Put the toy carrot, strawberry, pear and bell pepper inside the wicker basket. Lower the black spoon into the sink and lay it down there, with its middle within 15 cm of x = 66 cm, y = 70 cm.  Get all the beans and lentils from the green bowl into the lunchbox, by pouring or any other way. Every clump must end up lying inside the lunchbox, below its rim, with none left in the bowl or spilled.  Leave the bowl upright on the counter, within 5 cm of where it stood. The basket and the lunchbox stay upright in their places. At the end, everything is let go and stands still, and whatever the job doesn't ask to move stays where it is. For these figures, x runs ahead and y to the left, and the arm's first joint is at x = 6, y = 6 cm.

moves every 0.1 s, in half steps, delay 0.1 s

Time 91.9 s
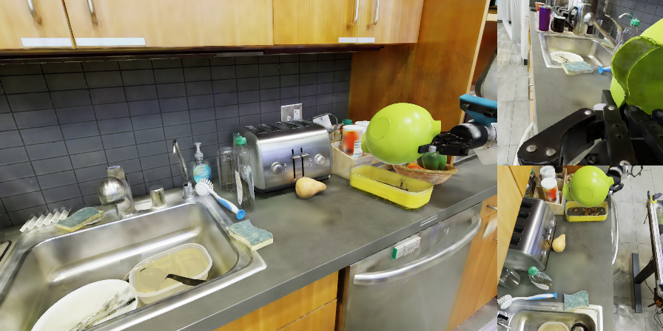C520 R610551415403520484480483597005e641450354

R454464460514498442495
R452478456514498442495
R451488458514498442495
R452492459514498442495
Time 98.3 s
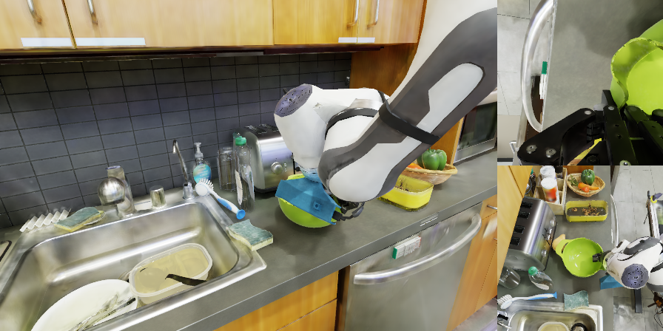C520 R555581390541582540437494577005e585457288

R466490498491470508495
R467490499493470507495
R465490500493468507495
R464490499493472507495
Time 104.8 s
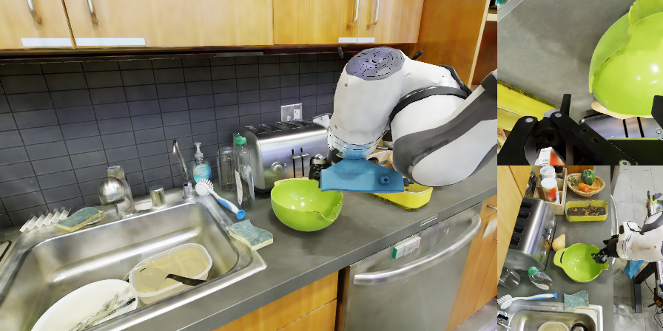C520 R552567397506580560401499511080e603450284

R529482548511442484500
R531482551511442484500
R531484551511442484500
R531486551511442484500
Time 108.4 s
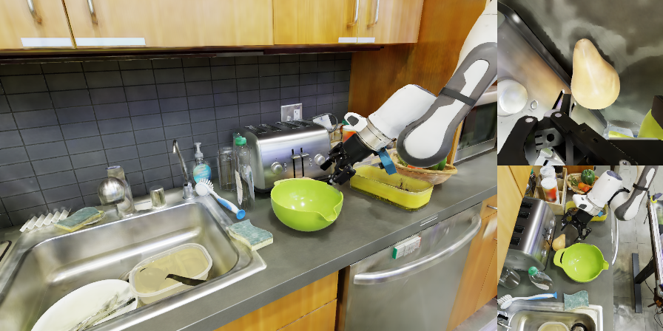C520 R553580437442575533485529406080e644459367

R509510515504496495500
R507508512504498495500
R504506507
R499504503
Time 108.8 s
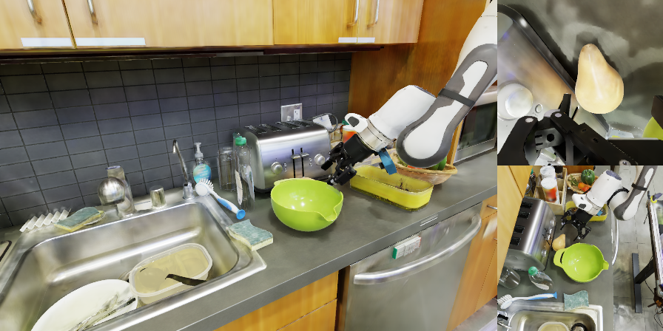C520 R554581438443575533486531406080e644459368

hold
hold
R504498500
R504498500
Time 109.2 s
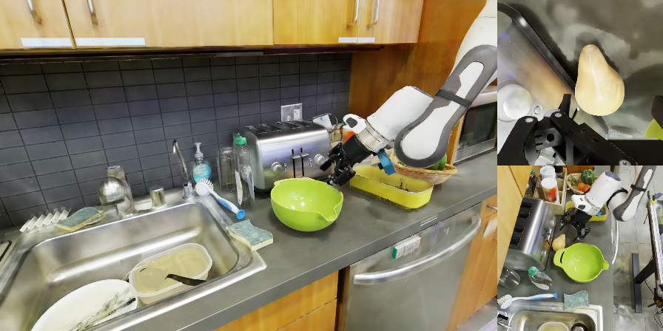C520 R554581439443575534487532406080e643459368

R504496500
R503496498
R502496499
R502496499
R503496498
R503498498
R503498498
R502498496
R502500496
R502500496
R501500495
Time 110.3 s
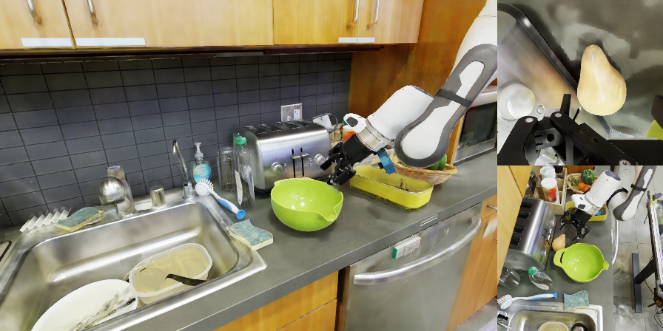C520 R554581439443575534487532406080e643459368

hold
hold
hold
hold
hold
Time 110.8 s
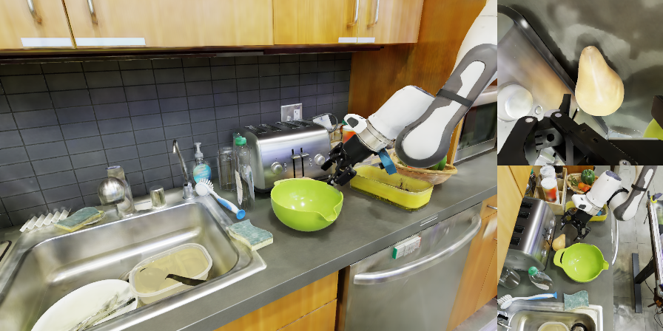C520 R554581438443575534487532406080e642459368

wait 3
R488514507501496497500
R479530515504494495500
R469544522504492495500
R461554528506492494500
R454558533505492497500
R453562534503492498500
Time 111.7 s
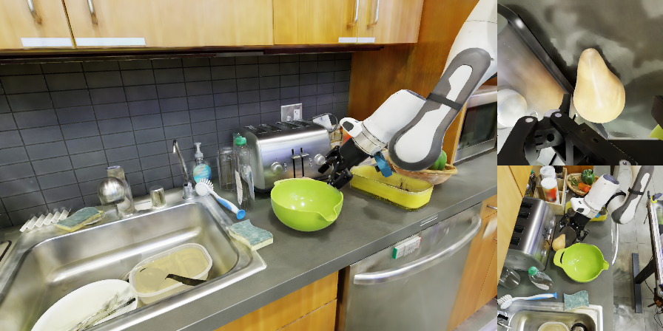C520 R551585440445576534488534406080e637460371

R459562529502494499500
R466560528503494501500
R476550522503494501500
R484540517502494499500
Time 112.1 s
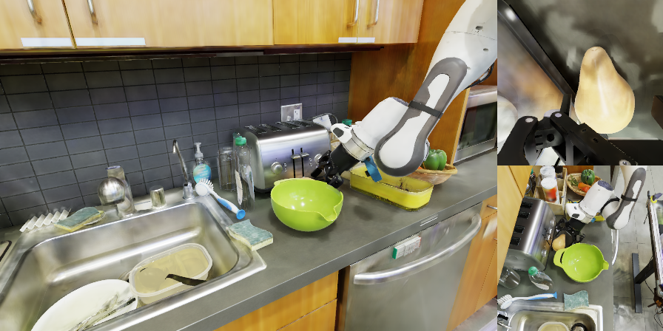C520 R546589443445576534489534407080e632463375

R489534513
R493528511
R494528509
R493528507
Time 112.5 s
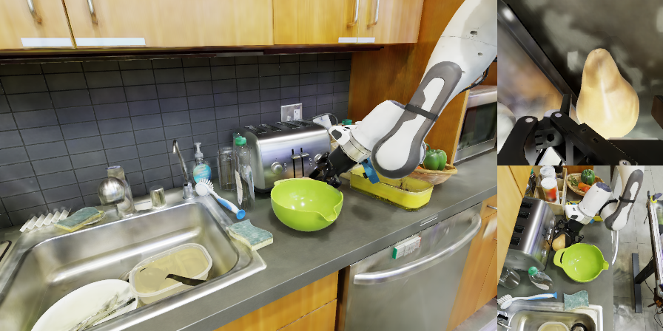C520 R546590443445576534489534407080e631465376

R493526504500496500460
R493520504500496500460
R495512503500498500460
R499504503500500500460
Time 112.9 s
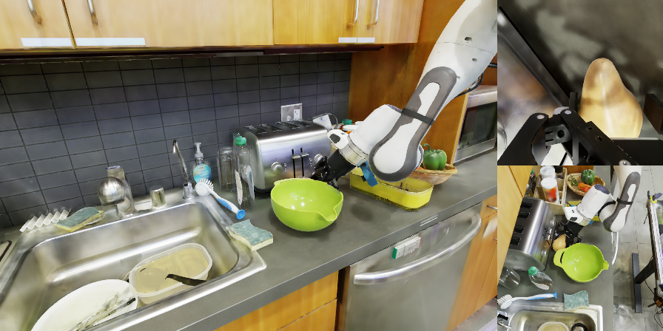C520 R545593444444576533491535407060e631467378

R502502499500500500460
R502502496499500498460
R504502495499500498460
R504502495499500498460
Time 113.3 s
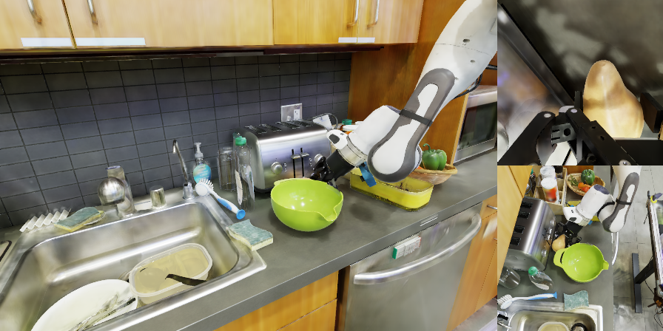C520 R545593445444576534491535407059e631467378

R504502495
R504502495
R504502495
R504502495
R509494492
R513488490
R523474484
R533460477
R543440471
R550420467
R554404465
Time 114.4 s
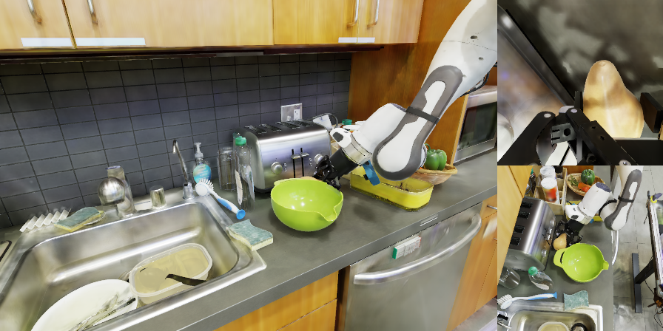C520 R548590443443575533491535407059e637465375

R556394461
R553392463
R551396464499504494490
R540426473500504496490
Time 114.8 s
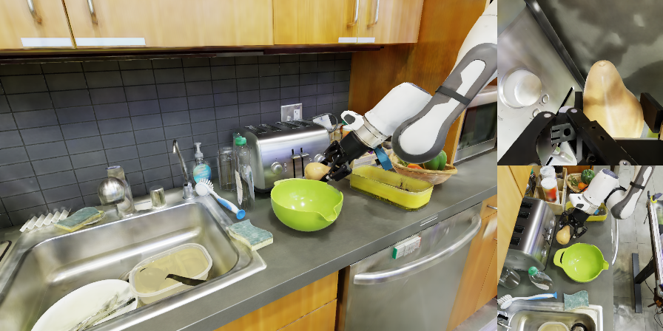C520 R554575440442575533492534406059e648460367

R527456479
R514480484
R504488488
R502486492
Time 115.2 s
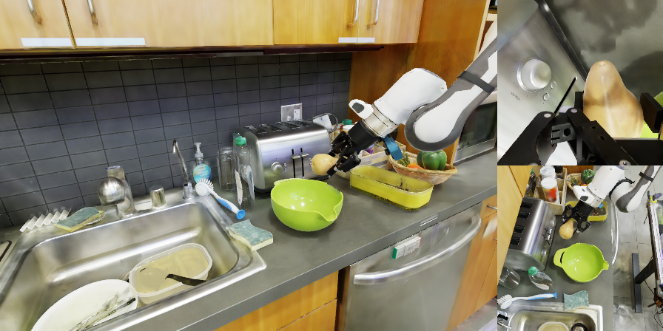C520 R557571438443575533491534406059e655457361

R502486496
R506488499
R509492499
R507496500
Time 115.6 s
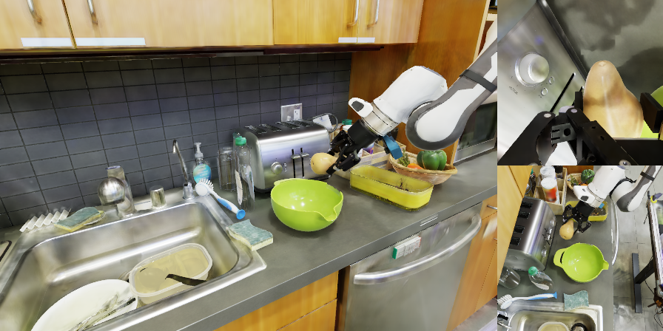C520 R556570437443575533491534406059e655457360

R504498500
hold
hold
hold
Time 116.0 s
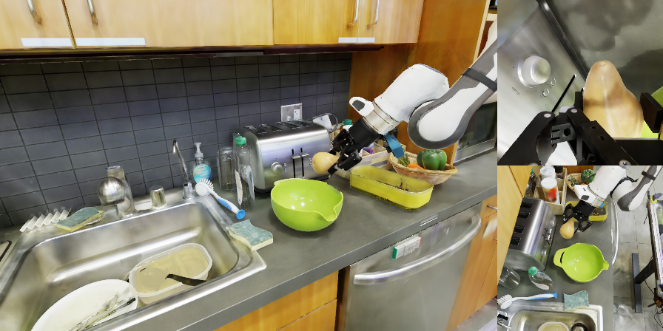C520 R557569437444576534491534407059e654456358

hold
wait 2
R513498506497506499490
R528498511496514498490
R556496522492526495490
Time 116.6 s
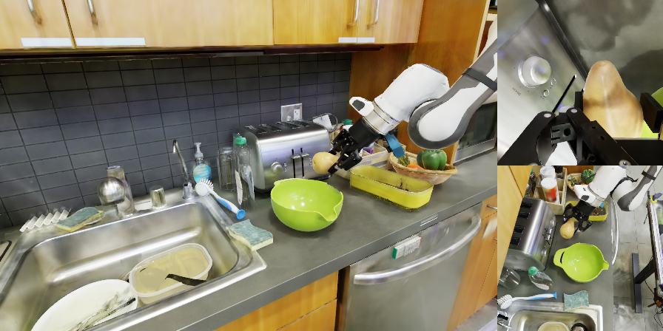C520 R558569437445576534489534407059e654455357

R579494529489538493490
R566494523491532494490
R570494523490534492490
R576496524488538491490
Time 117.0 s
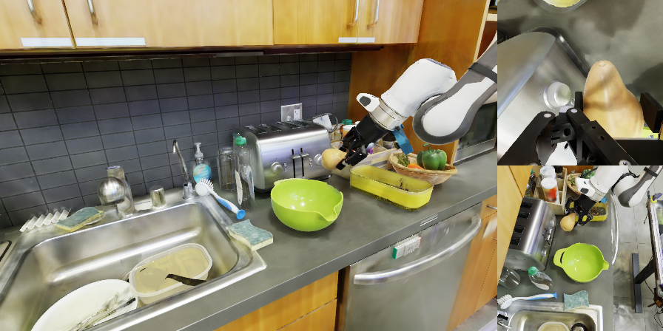C520 R568568442452579539475530408059e654452353

R566496520489534493490
R575494527489538493490
R580494528489542493490
R568494524490536495490
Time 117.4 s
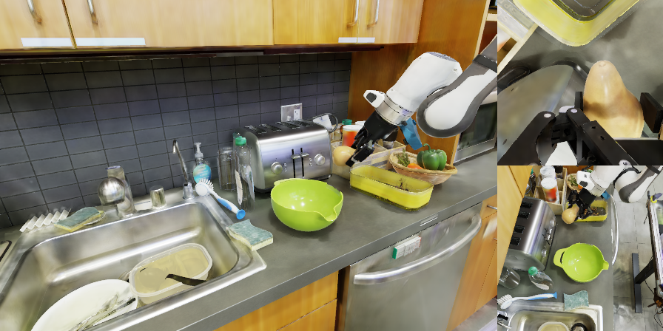C520 R579568445462583542460526412059e652449347

R575492527490538492490
R579490529489540493490
R568490527490534495490
R574486532490538495490
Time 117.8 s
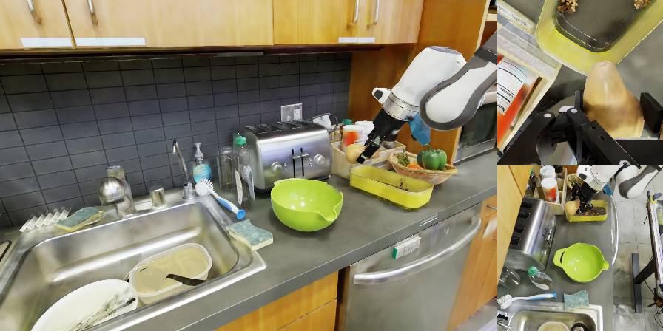C520 R590568448474587543445523420059e649446343

R578484539490542495490
R565482538492536495490
R570482542492538495490
R574482541491540494490
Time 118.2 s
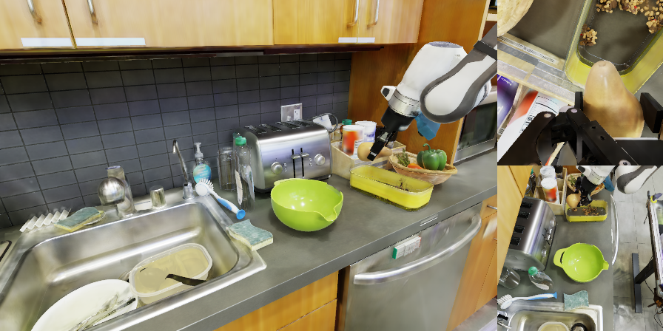C520 R601567451484589542432520430059e646445341

R565482538492534495490
R570482542492536495490
R575482543490540495490
R565484538492536495490
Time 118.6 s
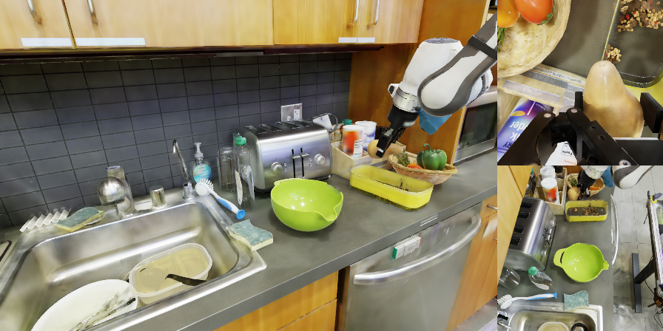C520 R612567455494592539421519443059e643444340

R570486542492538495490
R573490542490540495490
R561492538491534496490
R564498540491536496490
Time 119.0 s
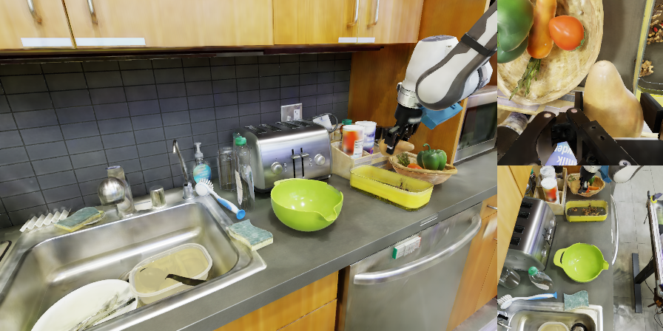C520 R624567459505594535412520458059e641444342

R569508540489538497490
R556512531492532498490
R547528530491528501490
R537542526490522504490
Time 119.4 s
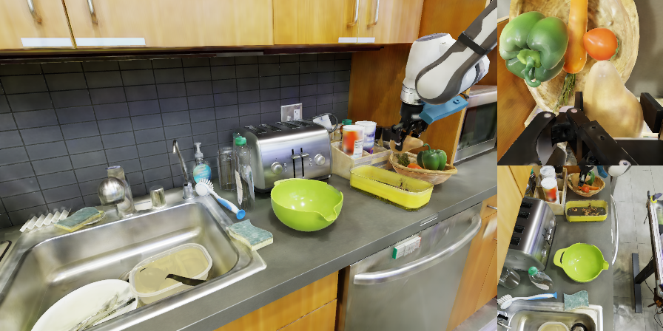C520 R634566463515594530406523474059e642445345

R527546521490518504490
R514552519491510505490
R504556514493506507490
R497554511493502507490
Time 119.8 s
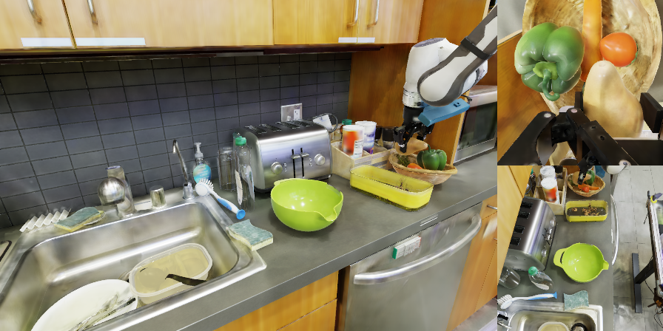C520 R638570465518594527405524481059e645448349

R495550508493500504490
R495546508493500504490
R494544509495500503490
R493542507495500503490
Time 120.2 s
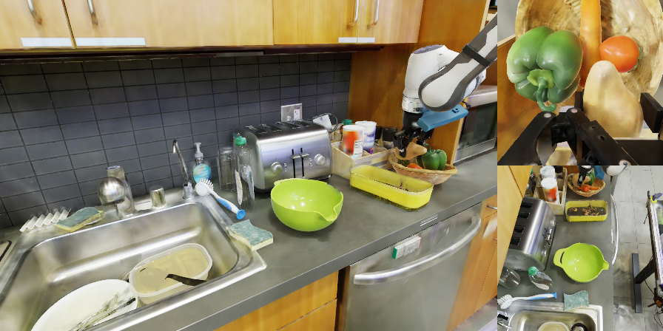C520 R639574465518595527404523482059e648450352

R494542506495498503490
R494542506495498503490
R494536506496498505490
R494532506496498505490
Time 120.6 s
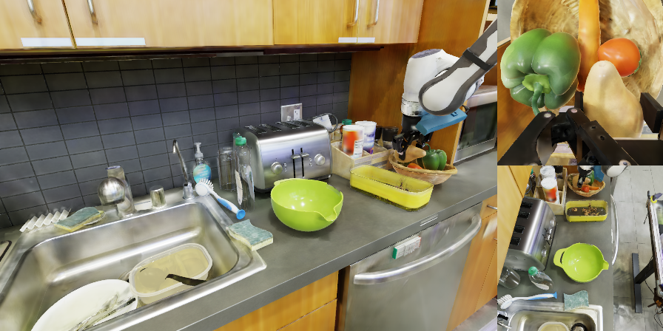C520 R639576465518595526404523482059e649451353

R493526507496498505490
R493524507496498505490
R491524505
R491524505495498503490
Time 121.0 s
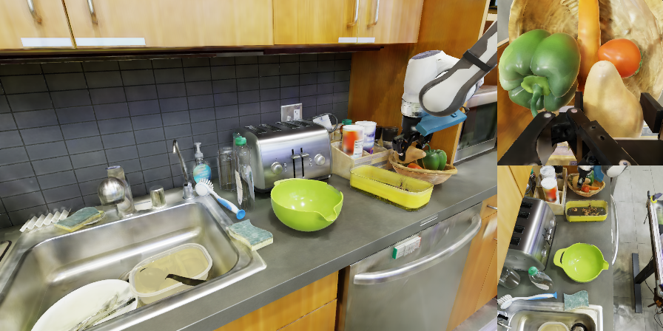C520 R639577465517595526404522482059e650452354

R493522504
R495518503
R499510503
hold
